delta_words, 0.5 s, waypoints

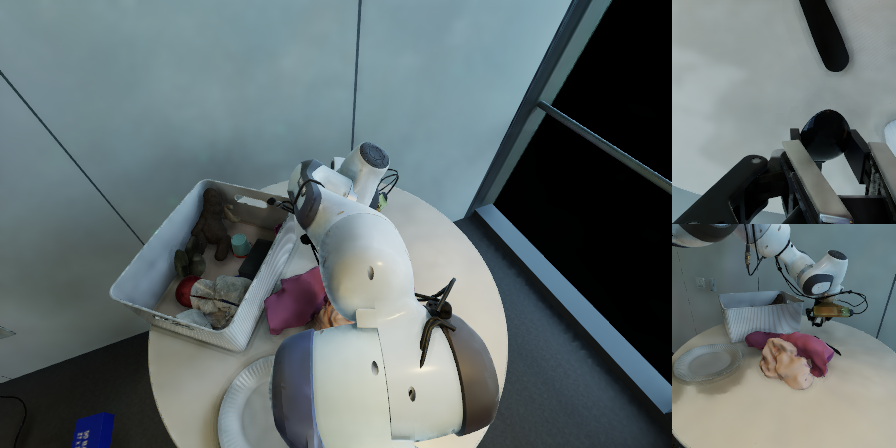R -39 709 598, -35 90 28, -64 -1 -76, 37. Camera 768, 0 78 63, 100 0 0

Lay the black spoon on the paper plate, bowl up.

R right 23 up 147 near 89 tipnear 27 cw 32 tipright 17 close 37
